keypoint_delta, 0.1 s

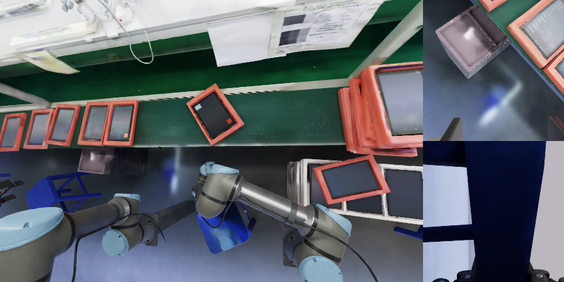R -259 1184 -230, 12 0 -99, 1 -100 0, 42. L -1026 563 -61, -6 94 34, 70 -20 69, 88. Camera 900, -23 95 20, 97 23 0

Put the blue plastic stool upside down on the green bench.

R488461491514472503514552501 L500500500
